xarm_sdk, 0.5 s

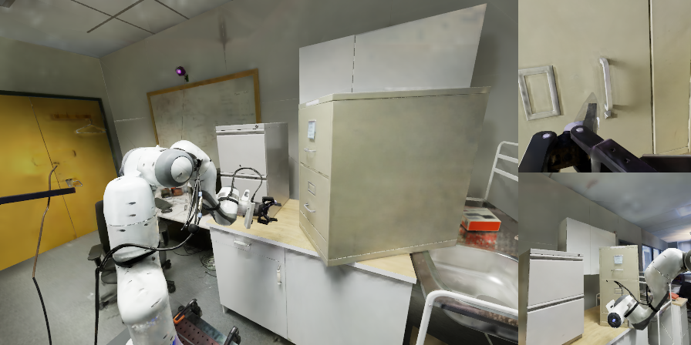R 627 -132 221, 58 -78 -25, -9 24 -97, 83. Camera -180 -542 670, 81 54 -24, 54 -84 -6
arm.set_servo_cartesian([627.3, -131.8, 220.9, -104.4, 4.0, -144.6])
arm.set_gripper_position(850)

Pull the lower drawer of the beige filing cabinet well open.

arm.set_servo_cartesian([678.3, -154.7, 215.3, -92.5, 0.7, -139.4])
